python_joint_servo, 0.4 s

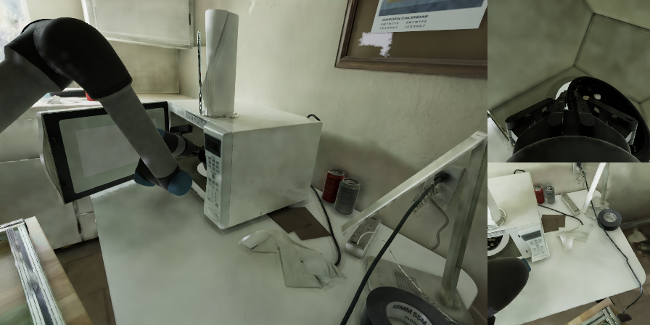R joints -165 -39 101 -216 -86 -21, 710 354 107, 84 31 -45, 46 -84 29, 14. Camera 251 -500 471, 58 72 -38, 80 -60 7
arm.servo_j([-2.872, -0.686, 1.766, -3.761, -1.497, -0.372])
arm.gripper.move(0.014)

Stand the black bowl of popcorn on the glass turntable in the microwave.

arm.servo_j([-2.873, -0.658, 1.743, -3.766, -1.504, -0.369])
arm.gripper.move(0.045)
